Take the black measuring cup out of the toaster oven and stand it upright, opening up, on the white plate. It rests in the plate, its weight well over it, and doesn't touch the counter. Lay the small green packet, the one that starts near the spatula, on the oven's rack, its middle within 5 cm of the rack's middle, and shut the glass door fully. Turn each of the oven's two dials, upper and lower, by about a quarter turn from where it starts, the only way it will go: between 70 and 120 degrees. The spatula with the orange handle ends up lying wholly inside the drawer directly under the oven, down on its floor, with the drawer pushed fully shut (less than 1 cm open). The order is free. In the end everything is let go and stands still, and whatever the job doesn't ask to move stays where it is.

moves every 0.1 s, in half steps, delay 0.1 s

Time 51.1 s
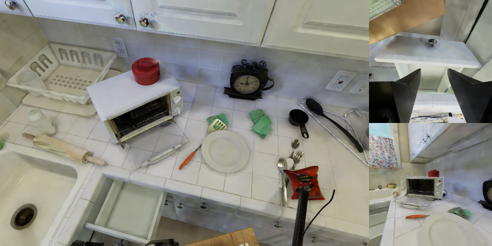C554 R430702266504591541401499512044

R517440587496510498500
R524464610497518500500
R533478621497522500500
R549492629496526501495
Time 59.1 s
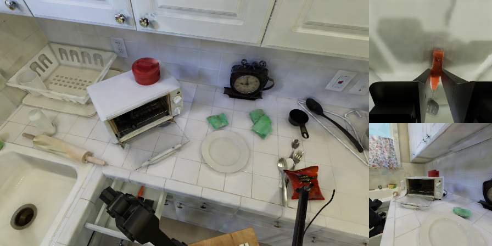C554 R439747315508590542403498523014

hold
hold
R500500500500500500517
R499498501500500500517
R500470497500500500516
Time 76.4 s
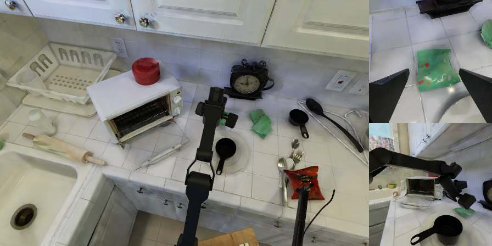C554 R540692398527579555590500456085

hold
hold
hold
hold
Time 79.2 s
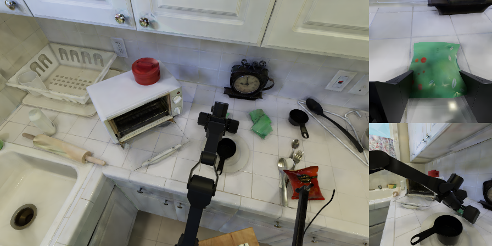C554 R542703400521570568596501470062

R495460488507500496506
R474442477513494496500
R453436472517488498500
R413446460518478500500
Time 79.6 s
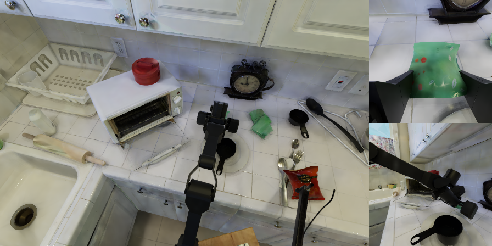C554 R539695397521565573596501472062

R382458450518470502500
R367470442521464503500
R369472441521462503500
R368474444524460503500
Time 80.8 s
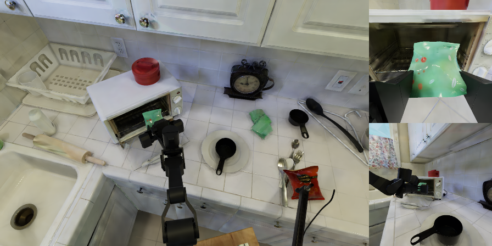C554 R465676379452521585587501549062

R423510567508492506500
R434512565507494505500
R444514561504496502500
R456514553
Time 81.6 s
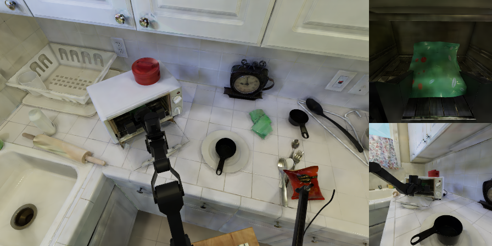C554 R444681400447515583584500554062

R500500503501502501524
R501502501500502500514
hold
hold
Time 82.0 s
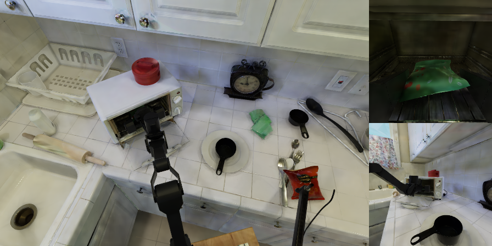C554 R444682401447515584585500553086

hold
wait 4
R509498486
R517496471
R537494442
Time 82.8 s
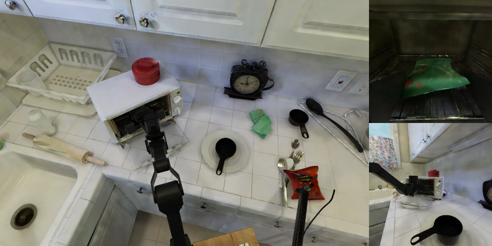C554 R445682399447515584585500553086

R552490421
R553494398496500498490
R547498388490498495490
R529508374484498488468
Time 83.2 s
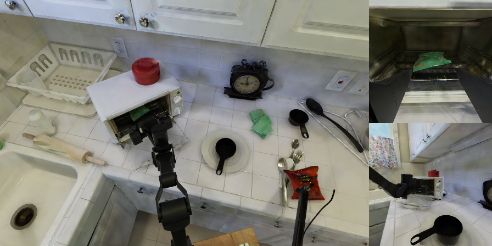C554 R455679382448517584585501553075

R514516366478500485469
R504520364475500485460
R504518367474500486471
R501528375481500488477
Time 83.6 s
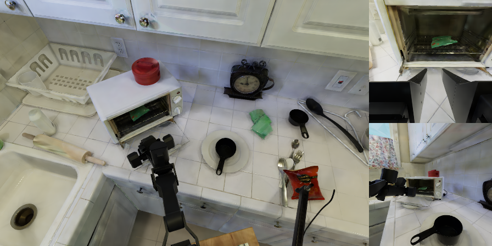C554 R457681356449534579584501554018

R501542381486500491487
R498556399493502495500
R493564412
R487568453
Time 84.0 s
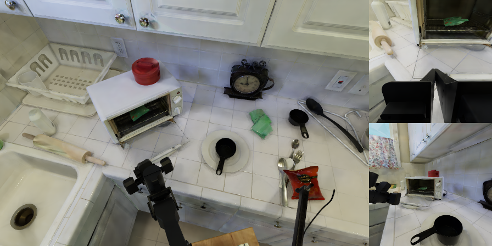C554 R457689333452543576584500554000

R486566488
R477544526
R469528547
R472510544
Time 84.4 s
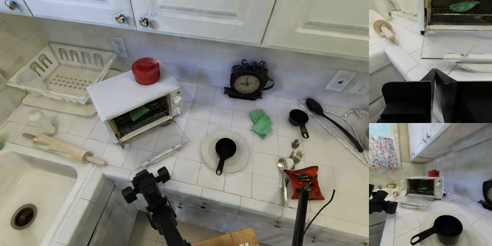C554 R453700332452543576584500553000

R481508530
R491504514
R497500506
hold
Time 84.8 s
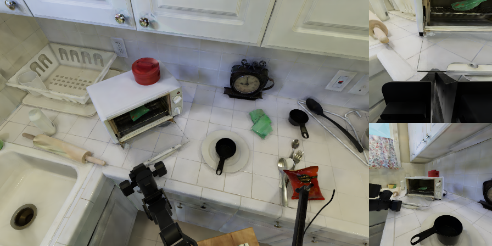C554 R450702337452543576585500553000

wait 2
R500486500
R499470501
R497442506
R494424508
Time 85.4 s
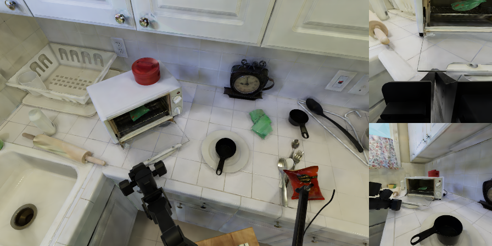C554 R450699337452545576585500553000

R488406519
R483402526
R477404537
R472408544
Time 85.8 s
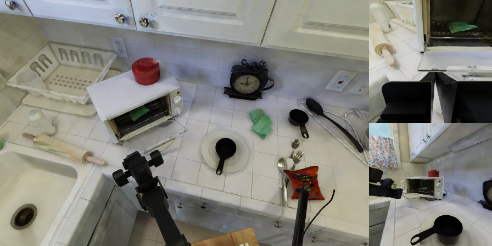C554 R447682342452544576585500553000

R465418553
R462426559
R456436564
R454448568
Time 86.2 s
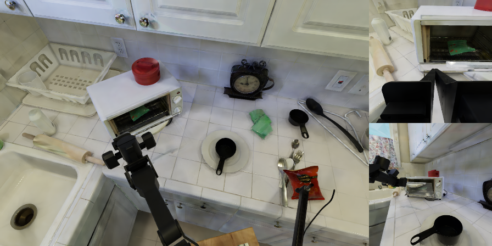C554 R440668353453545576585500553000

R459462562
R463472552
R474484540
R478490533
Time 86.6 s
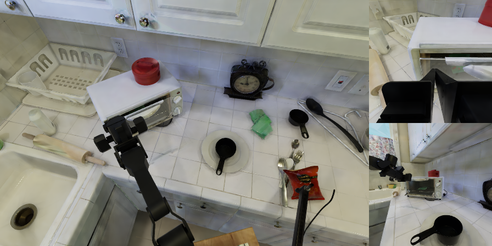C554 R432662365453544576585500553000

R488492519
R492494512
R496496504
hold
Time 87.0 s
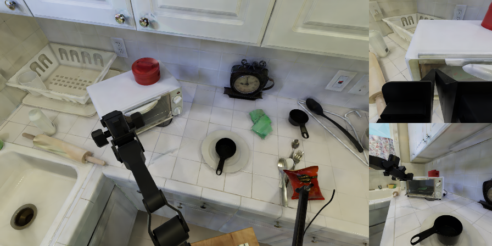C554 R430661369453544576585500553000

hold
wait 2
R523498484
R548498467
R575508473499500499514
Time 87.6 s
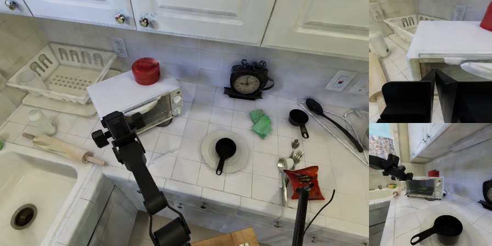C554 R432660367452543576585500553000

R588516488497502497506
R595528533497506497507
R596540567496510496500
R600546585495512494511
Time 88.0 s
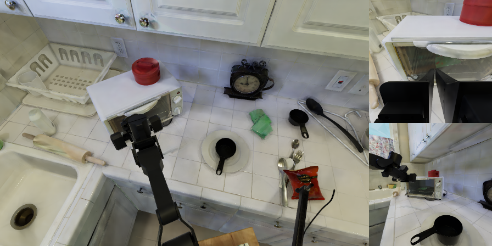C554 R450664368455545577586500550005

R603548585495510494505
R611548578494510497510
R617550573494510497506
R621550563496510498509
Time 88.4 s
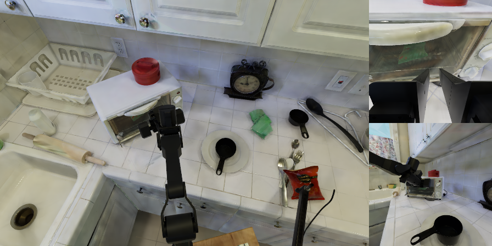C554 R475674386463549579591500542019

R623550556497510497505
R593542537497508500506
R565528522
R528514507
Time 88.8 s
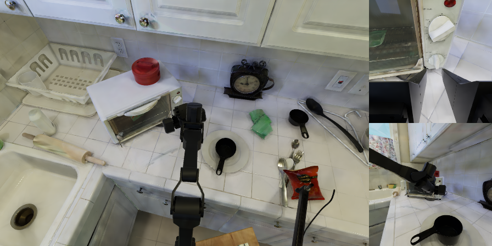C554 R494682394468551580593500537025

R510504502
hold
hold
hold
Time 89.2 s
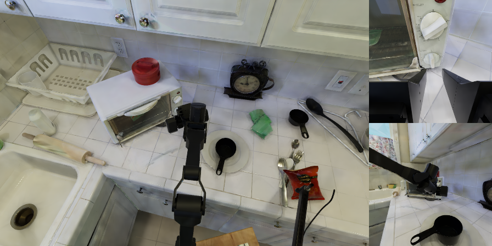C554 R496683395468550580593501537025

hold
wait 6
R494506514
R489516526
R487518533
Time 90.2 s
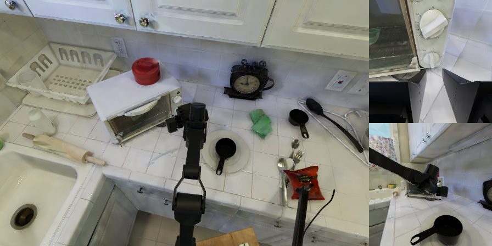C554 R495684396467551580593501537025

R487518533500498500500
R485516535
R484520533
R490512519498502504481
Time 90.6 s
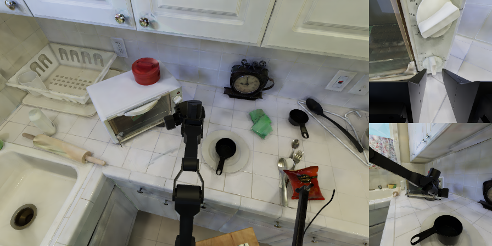C554 R492688403466551579592501539025

R497506508495504510481
R503500503489516529492
R499498501481526547500
R501498501471542569500
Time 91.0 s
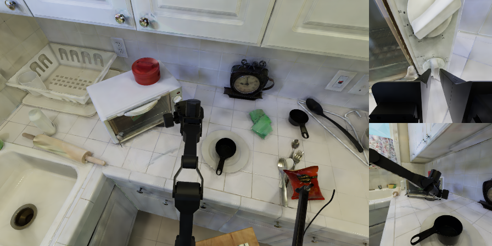C554 R491690404465551579593515532011

R504500502463550582500
R501500501460554590490
R501496504461554591490
R500498503461554591490
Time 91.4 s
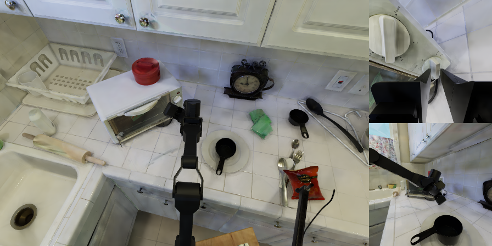C554 R490690403464550578573567491012

R503502503460554590490
R503504503470542568490
R501500501479528546490
R503502497490514522514
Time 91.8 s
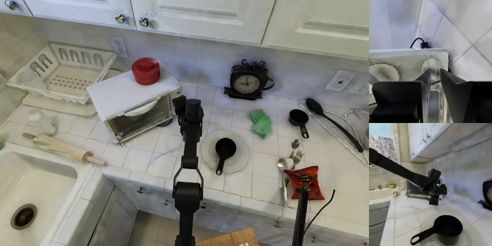C554 R489690402464550579521587455010

R506500497495508510509
R503502497499502501508
R500500500500500500495
hold
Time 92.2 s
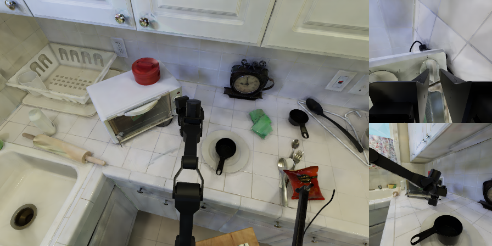C554 R490691402465550579513586451017

hold
hold
R505492488500500500506
R511482474500500500506
R513454472517492477507
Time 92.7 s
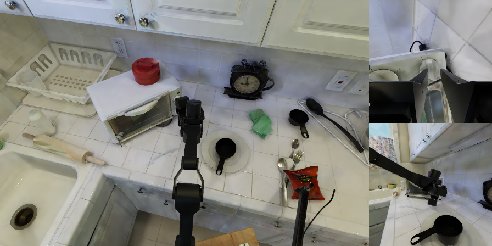C554 R490689399465550579513586451023

R508426476533480456500
R503414489542474446500
R500416497544474444500
R494452514529482463500
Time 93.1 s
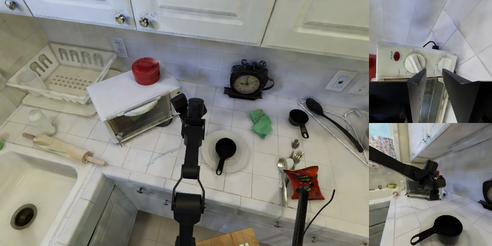C554 R492676397467542584543587474026

R487482530515490481500
R486504529
R490510522
R497500511498502504480
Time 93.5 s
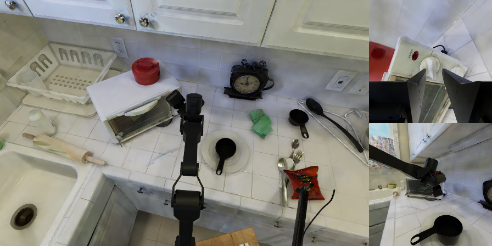C554 R490672402465538586555582486026

R501502504495504510480
R501504501486512532493
R503504500479520551495
R503504500469532576495
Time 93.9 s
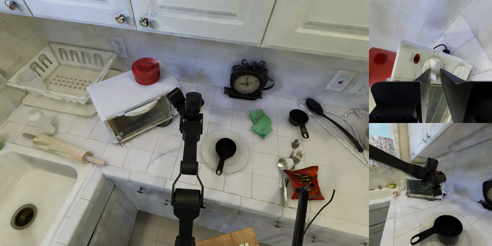C554 R489672403464537586542588480012

R501506501463538590500
R501508501459538598490
R504506502461538597490
R501508501459538598504
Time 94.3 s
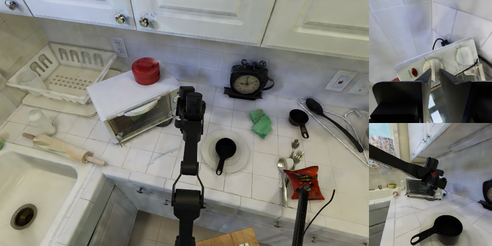C554 R489671402465536586476586455010

R501508504459540598500
R500508503469530573500
R499508501478520550500
R497504500489510523514
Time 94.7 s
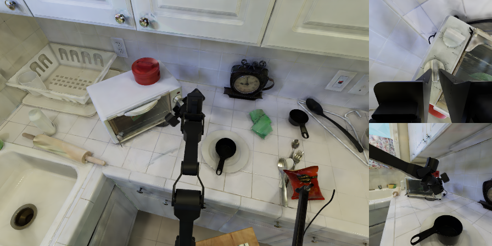C554 R488670402466536587425545452008

R500504497494506511510
R501504499499502501505
hold
hold
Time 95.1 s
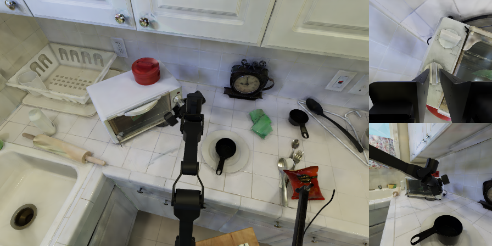C554 R488671402467537587420537454016

hold
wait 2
R511488471501502501509
R526478439500504500509
R531468424500506500512
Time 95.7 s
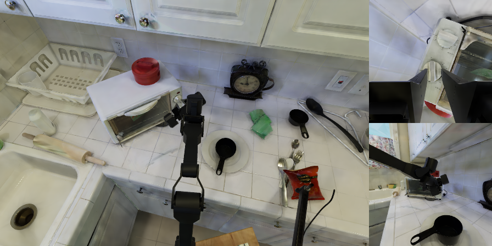C554 R489670398467537587419537454025

R532468422500506500508
R517484453500504500505
R505494485
hold
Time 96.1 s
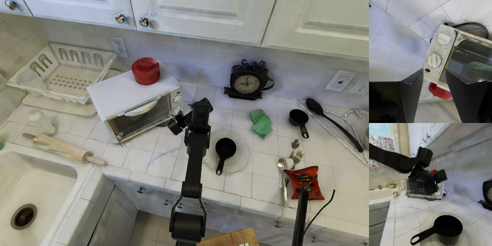C554 R494664387470537588418537457035

hold
hold
hold
hold
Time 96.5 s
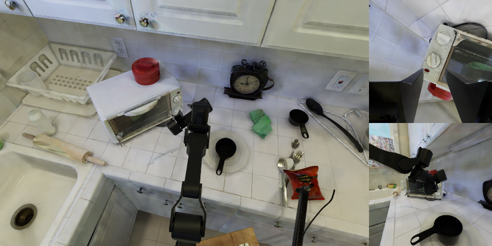C554 R494664387470537588418537457035

hold
hold
hold
hold
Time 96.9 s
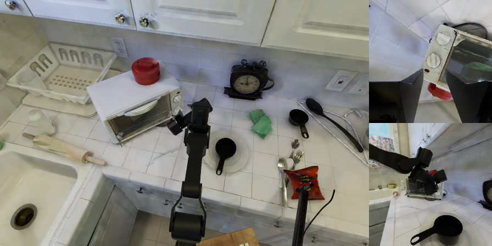C554 R494664387470537588418537457035

hold
hold
hold
hold
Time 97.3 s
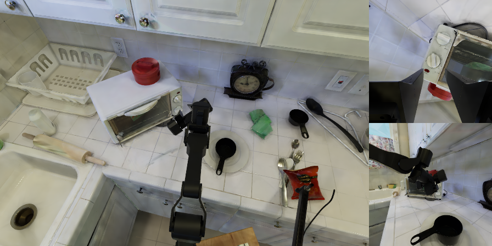C554 R494664387470537588418537457035

done
